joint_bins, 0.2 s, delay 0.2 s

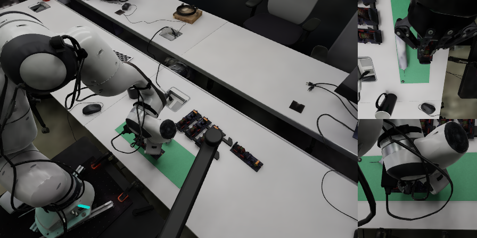R joints 12 21 -20 -146 68 135 20, 379 34 113, -1 58 -82, -100 -1 1, 23. Camera 145 -435 977, 41 39 -82, 69 -73 0

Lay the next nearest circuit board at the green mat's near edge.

128 128 128 128 128 128 128 1
